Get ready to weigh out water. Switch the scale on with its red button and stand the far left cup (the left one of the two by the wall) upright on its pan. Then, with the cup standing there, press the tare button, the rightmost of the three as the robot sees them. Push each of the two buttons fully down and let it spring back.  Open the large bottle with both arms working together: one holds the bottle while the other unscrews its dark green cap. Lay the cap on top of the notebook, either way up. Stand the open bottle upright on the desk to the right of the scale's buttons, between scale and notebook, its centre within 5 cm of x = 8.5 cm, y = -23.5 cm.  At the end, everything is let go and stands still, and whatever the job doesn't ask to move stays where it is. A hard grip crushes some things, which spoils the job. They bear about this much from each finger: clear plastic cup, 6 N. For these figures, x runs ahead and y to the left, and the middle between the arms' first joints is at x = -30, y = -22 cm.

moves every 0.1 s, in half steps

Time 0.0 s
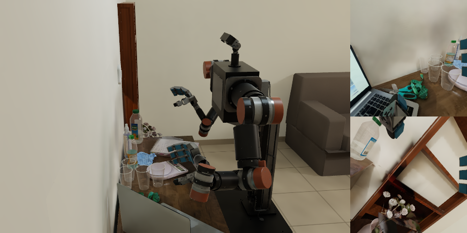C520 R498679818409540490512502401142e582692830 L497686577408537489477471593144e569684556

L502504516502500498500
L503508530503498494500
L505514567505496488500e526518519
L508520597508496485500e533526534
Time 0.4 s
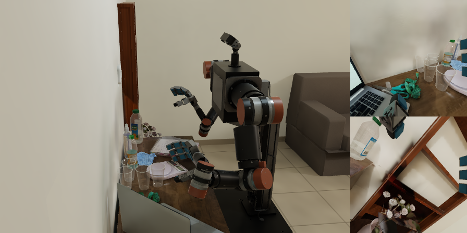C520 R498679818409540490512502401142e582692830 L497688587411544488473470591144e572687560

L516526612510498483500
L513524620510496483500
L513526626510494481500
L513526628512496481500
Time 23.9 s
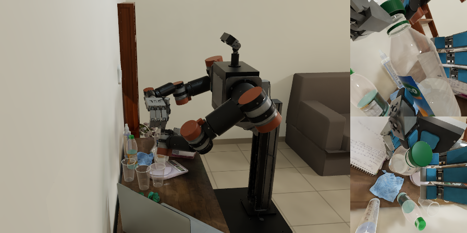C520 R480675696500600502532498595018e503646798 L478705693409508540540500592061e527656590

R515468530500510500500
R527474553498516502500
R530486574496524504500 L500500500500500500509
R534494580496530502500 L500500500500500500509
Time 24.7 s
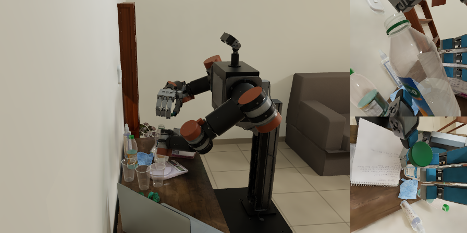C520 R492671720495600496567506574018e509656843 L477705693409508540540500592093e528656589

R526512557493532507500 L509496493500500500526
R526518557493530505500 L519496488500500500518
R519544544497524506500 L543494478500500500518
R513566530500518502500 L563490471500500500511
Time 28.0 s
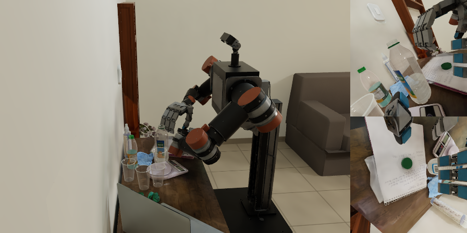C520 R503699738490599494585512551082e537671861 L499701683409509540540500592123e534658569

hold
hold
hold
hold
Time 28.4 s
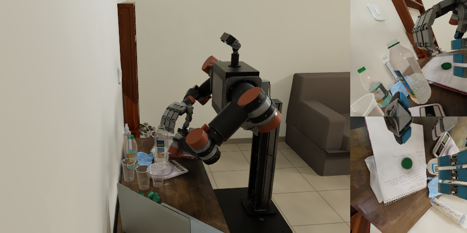C520 R503699738490599494585512551082e537671861 L499701683409509540540500592123e534658569

hold
hold
hold
hold
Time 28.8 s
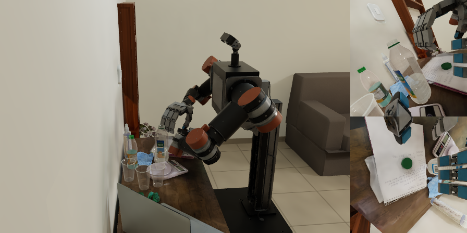C520 R503699738490599494585512551082e537671861 L499701683409509540540500592123e534658569

hold
hold
hold
hold
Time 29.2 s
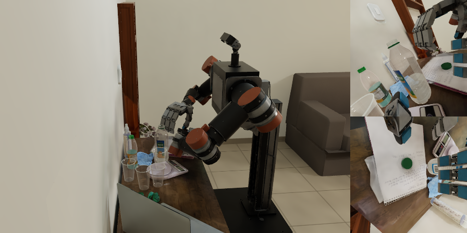C520 R503699738490599494585512551082e537671861 L499701683409509540540500592123e534658569

done
